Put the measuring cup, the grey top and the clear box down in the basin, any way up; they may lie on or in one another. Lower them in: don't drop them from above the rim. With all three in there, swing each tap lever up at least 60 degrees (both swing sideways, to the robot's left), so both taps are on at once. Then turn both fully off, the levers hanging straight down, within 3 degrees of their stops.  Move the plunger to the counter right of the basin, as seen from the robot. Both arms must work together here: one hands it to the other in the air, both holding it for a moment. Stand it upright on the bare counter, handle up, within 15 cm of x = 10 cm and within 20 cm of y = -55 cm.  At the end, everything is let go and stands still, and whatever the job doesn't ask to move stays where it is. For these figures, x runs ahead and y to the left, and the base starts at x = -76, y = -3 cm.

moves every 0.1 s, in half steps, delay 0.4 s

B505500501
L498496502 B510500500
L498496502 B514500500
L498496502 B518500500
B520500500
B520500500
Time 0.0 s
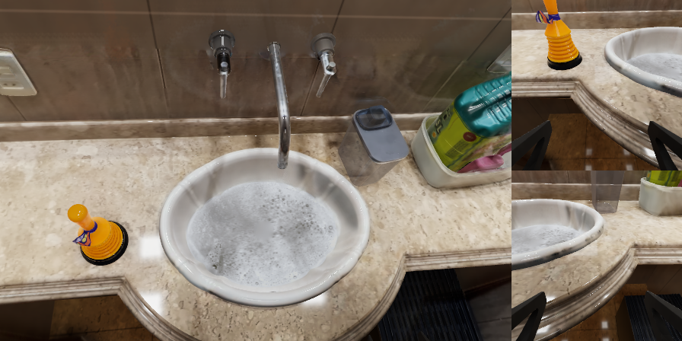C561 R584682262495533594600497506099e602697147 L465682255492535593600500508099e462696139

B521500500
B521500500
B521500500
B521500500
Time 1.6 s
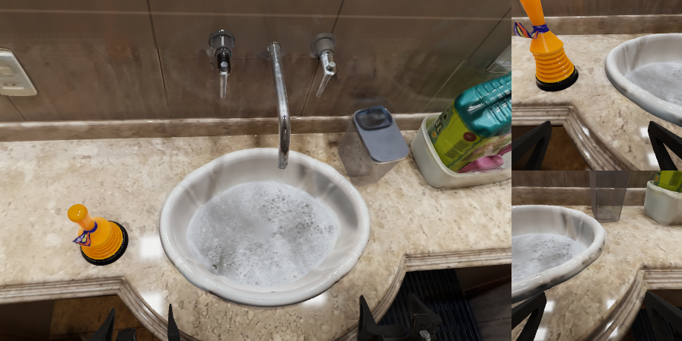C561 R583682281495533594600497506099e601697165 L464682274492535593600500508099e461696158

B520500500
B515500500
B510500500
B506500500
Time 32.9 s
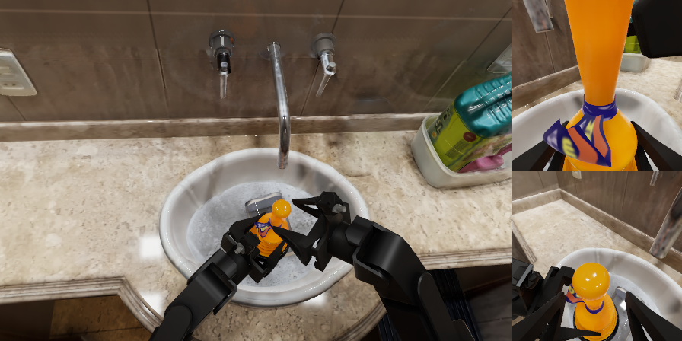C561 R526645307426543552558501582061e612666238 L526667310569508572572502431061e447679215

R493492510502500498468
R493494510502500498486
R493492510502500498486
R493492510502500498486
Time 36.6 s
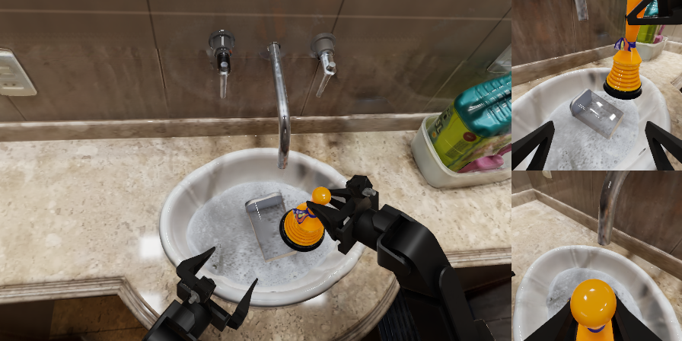C561 R543645317436543563570499572029e619664236 L505665289556519581582497443094e434682193

R645512527496530502490e540498462 L488500501
R646518529496530502490e536498464 L486500501
R646526529494532502490 L486502501
R650530529494532498490 L486500501
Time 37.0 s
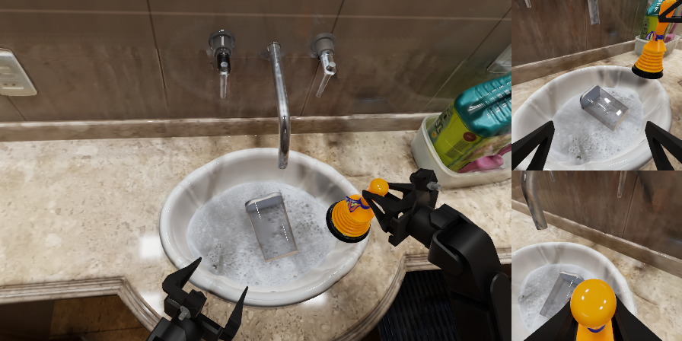C561 R569643322448542574582499557029e630662229 L501661285550521584586498449094e433683189

R635538524496530500490 L490502501
R621550520494528500490
R589568512492520500490
R574572507494516500490
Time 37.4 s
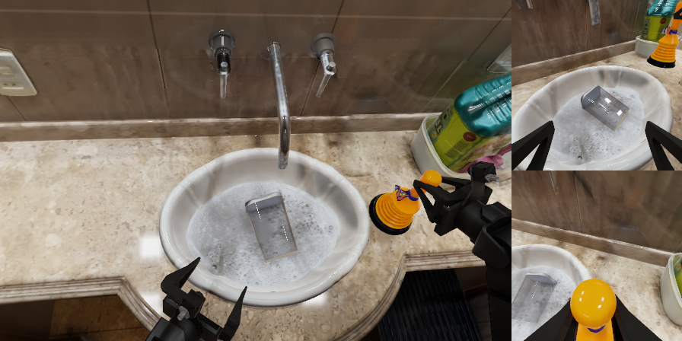C561 R595643327462541583591501541029e637661223 L500661285550521584586499450094e432682189

R548568501494510500490
R532562498494508500490
R520544497
R512536495
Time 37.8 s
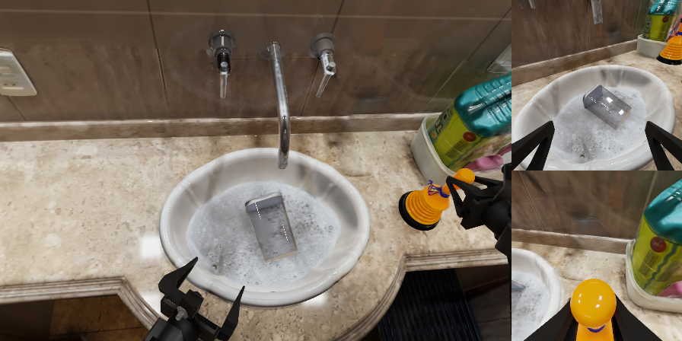C561 R614649332475541588596501527029e642660219 L499662285549521585587499450094e432682188

R510526497496502498532
R508522497496502498532
R506518496498500500524
R508516497498500500505
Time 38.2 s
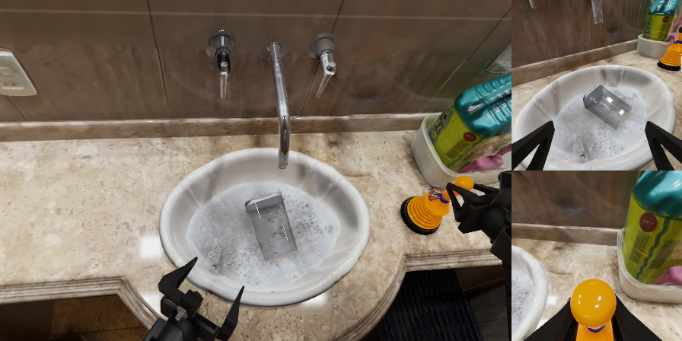C561 R618657332478542588597502523029e642661217 L499662285549521585587499450094e432682188

R510520497
R508520497
R506516496
R507502480498502500505
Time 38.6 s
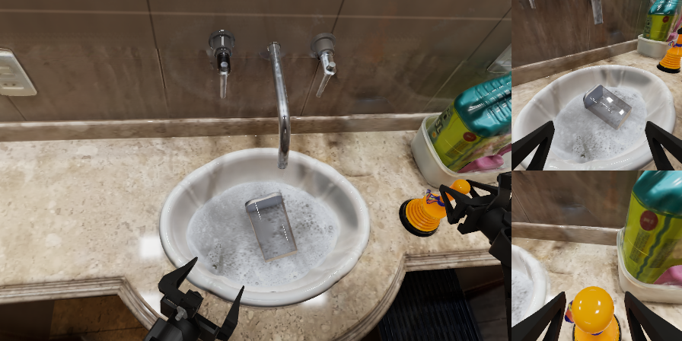C561 R619658332478542588597501524059e642661216 L499662285549521585587500450094e432682188

R510486467500502500505
R512460431502498498515
R514436407504496498512
R511434419508496497512
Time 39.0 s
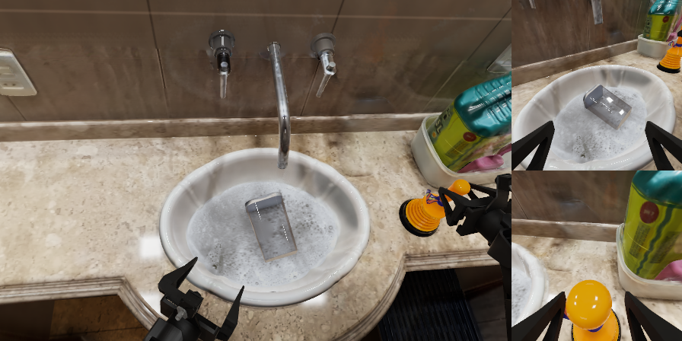C561 R620660332479544588597502523060e643662215 L499662285549521585587500450094e432682188

R500448442508496499506
R490468471506496500500
R489484487
R492488496
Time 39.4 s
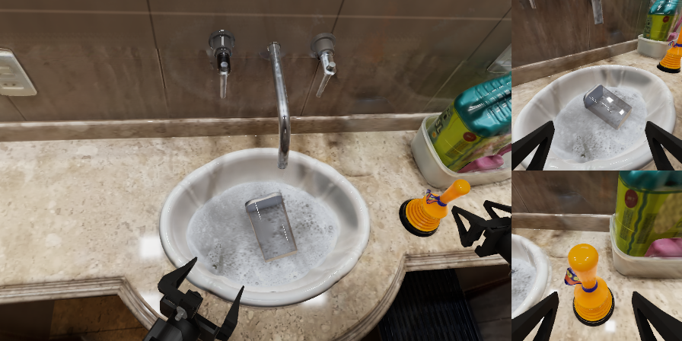C561 R625656319480546587598502521075e647662206 L499662285549521585587500450094e432682188

R492488496
R492488496
R492488496
R494490496
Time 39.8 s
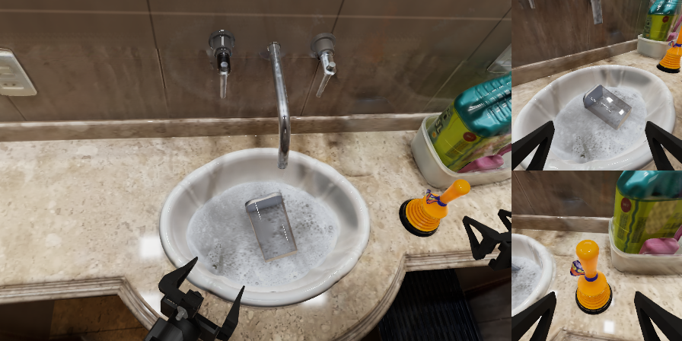C561 R625653314480544587598502521079e649662201 L500662285549521585587500450094e432682188

R498496498
hold
hold
hold
hold
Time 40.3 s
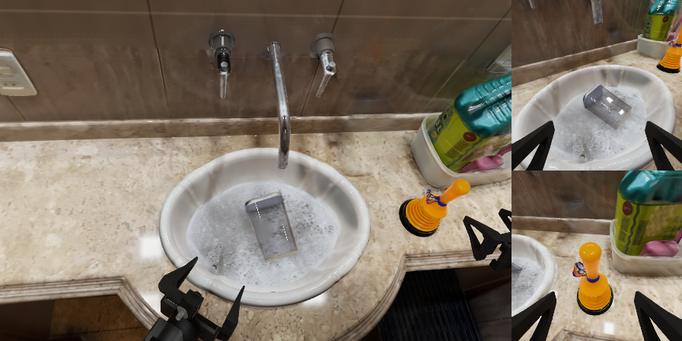C561 R625651313479543588597502522079e649662201 L500662285549521585587500450094e432682188

hold
hold
hold
hold
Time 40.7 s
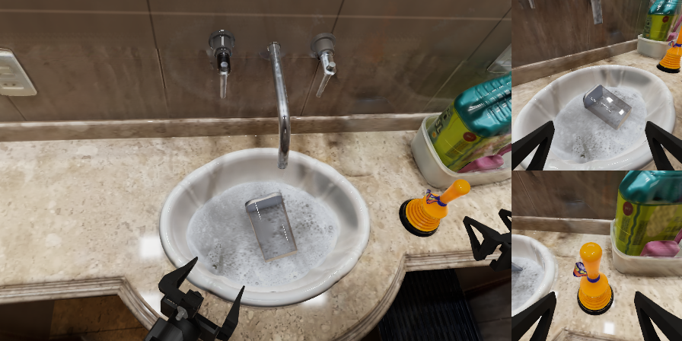C561 R624651313479543588597502522079e649662201 L500662285549521585587500450094e432682188

hold
hold
hold
hold
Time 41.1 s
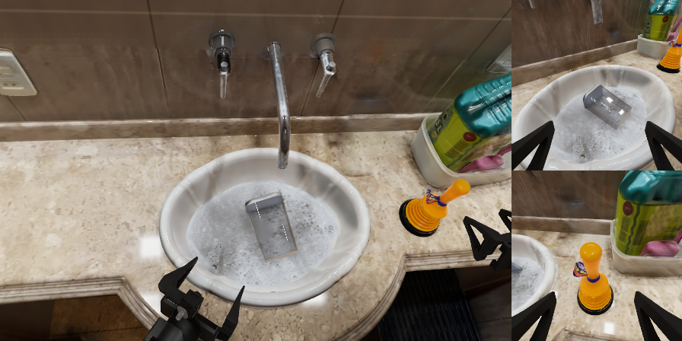C561 R624651313479543588597502522079e650662201 L500662285549521585587500450094e432682188

hold
hold
hold
hold
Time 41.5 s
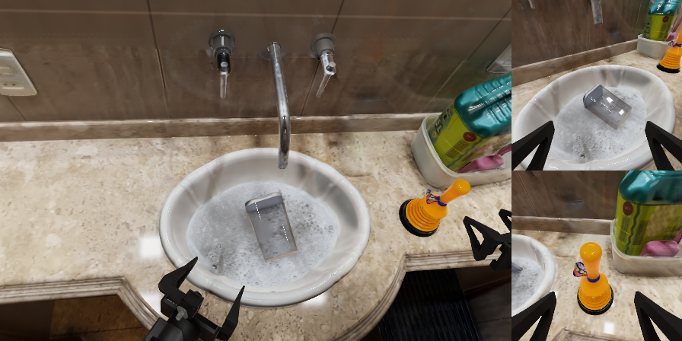C561 R624651313479543588597502522079e650662201 L500662285549521585587500450094e432682188

done
